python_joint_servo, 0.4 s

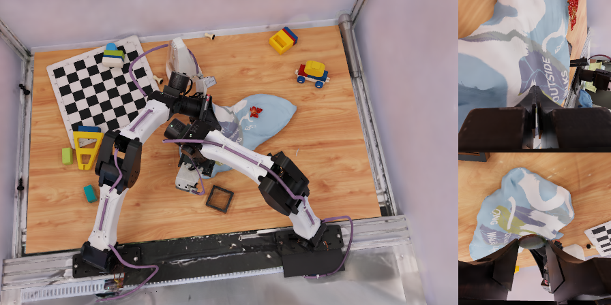R joints 50 115 98 -67 1 -107, 293 -14 105, 7 4 -100, 38 92 6, 42. L joints -29 141 109 -28 52 -15, 388 -67 45, -12 -84 -53, -42 -44 79, 0. Camera -99 -48 1274, 30 -3 -95, -11 -99 0
right.servo_j([0.878, 2.013, 1.703, -1.178, 0.018, -1.861])
right.gripper.move(0.042)
left.servo_j([-0.505, 2.462, 1.904, -0.485, 0.910, -0.258])
left.gripper.move(0.000)

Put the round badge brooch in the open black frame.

right.servo_j([0.877, 2.012, 1.720, -1.182, 0.018, -1.861])
right.gripper.move(0.031)
left.servo_j([-0.507, 2.478, 1.907, -0.513, 0.864, -0.241])
